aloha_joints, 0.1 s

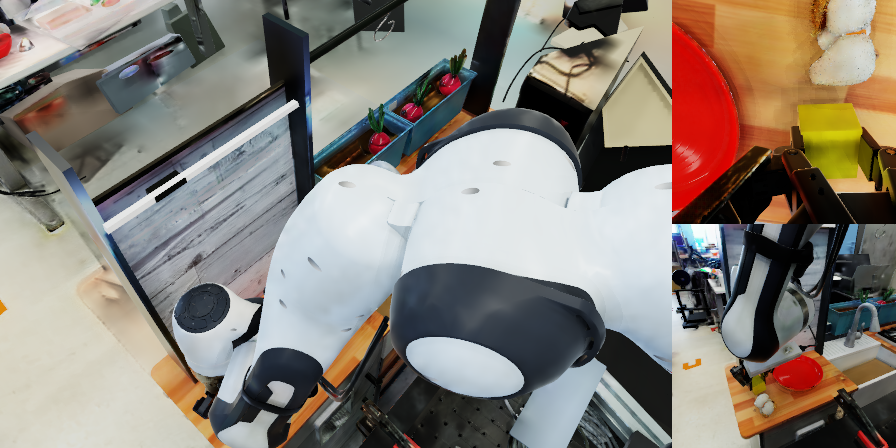R joints 23 56 0 -104 -7 165 18, 565 255 39, 8 1 -100, -22 97 0, 40. Camera 219 348 916, 43 -44 -79, -72 -70 0
[0.410, 0.975, 0.004, -1.819, -0.128, 2.878, 0.321, 0.46]

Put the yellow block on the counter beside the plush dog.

[0.406, 1.030, 0.003, -1.764, -0.121, 2.894, 0.328, 0.78]
